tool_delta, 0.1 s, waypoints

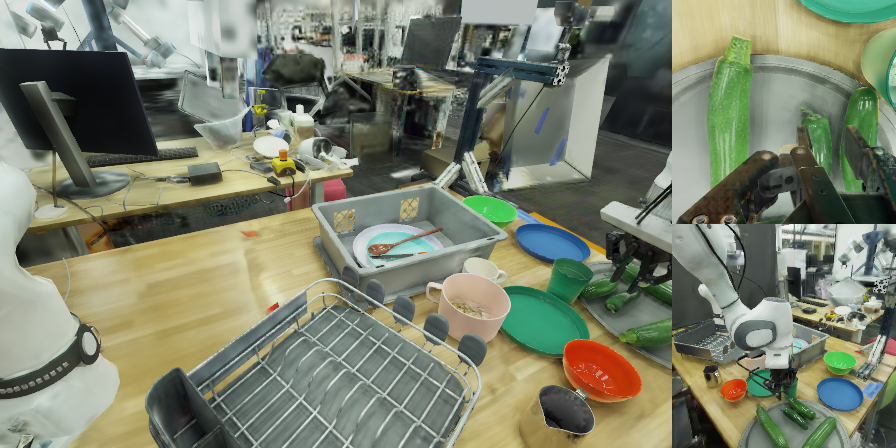R 607 455 509, 0 100 0, -36 0 93, 31. Camera 546, 1 54 84, 100 -2 0

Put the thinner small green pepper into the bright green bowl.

R479500522499487494509
